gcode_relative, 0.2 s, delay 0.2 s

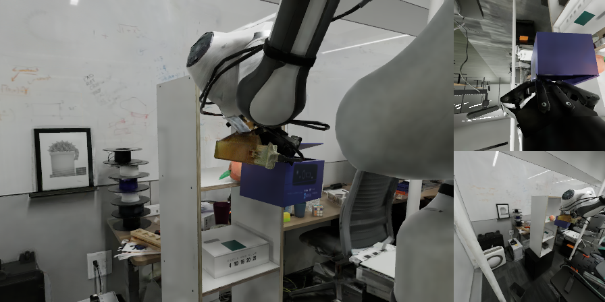R 395 -113 89, 23 -76 -61, 96 27 2, 5. Camera -154 366 184, 86 -49 -10, -50 -87 0

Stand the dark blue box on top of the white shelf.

G91 G1 X-0.5 Y-0.8 Z48.3 A0.0 B0.0 C1.5 S0.3
